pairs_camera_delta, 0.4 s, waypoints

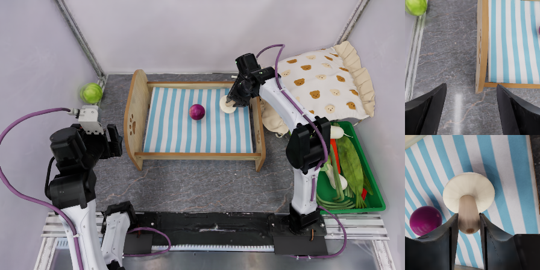R 119 -134 978, -19 2 98, 87 47 15, 27. L -289 9 751, 3 -56 83, 100 0 -3, 67. Camera 949, -3 -50 -87

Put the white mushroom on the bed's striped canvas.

R: position x=+1 y=-1 z=-4 rotation rx=+0.1 ry=-0.4 rz=+0.3 grip=+39 | L: position x=+0 y=+0 z=+0 rotation rx=-0.1 ry=+0.0 rz=+0.1 grip=+1
